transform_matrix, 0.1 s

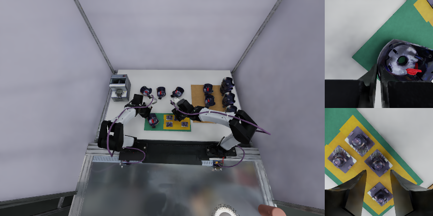R 236 -13 70, 43 45 -78, 72 -69 -1, 41. L 246 213 51, 35 -44 -82, -69 -72 9, 4. Camera -182 57 966, 47 5 -88, 4 -100 -3
right matrix: 0.545 0.723 0.425 0.236 0.563 -0.691 0.453 -0.013 0.622 -0.007 -0.783 0.070; gripper: 0.041
left matrix: 0.628 -0.693 0.354 0.246 -0.539 -0.716 -0.444 0.213 0.561 0.088 -0.823 0.051; gripper: 0.004

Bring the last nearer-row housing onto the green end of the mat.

right matrix: 0.541 0.721 0.434 0.239 0.551 -0.693 0.464 -0.009 0.636 -0.011 -0.772 0.076; gripper: 0.040
left matrix: 0.629 -0.698 0.343 0.246 -0.536 -0.709 -0.458 0.211 0.563 0.104 -0.820 0.049; gripper: 0.000
